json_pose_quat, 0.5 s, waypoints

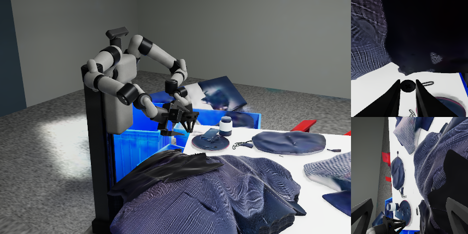R 506 -425 432, 68 61 -41, -4 -53 -85, 89. L 414 -70 251, 14 -2 -99, -94 30 -14, 18. Camera 923 -1648 927, -33 88 -34, 94 35 0
{"right": {"position": [0.506, -0.425, 0.432], "rotation": [0.446, -0.817, 0.192, -0.312], "gripper": 0.089}, "left": {"position": [0.414, -0.070, 0.251], "rotation": [0.053, -0.588, 0.806, -0.049], "gripper": 0.018}}

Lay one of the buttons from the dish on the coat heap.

{"left": {"position": [0.423, -0.208, 0.241], "rotation": [0.072, -0.467, 0.878, -0.072], "gripper": 0.016}}
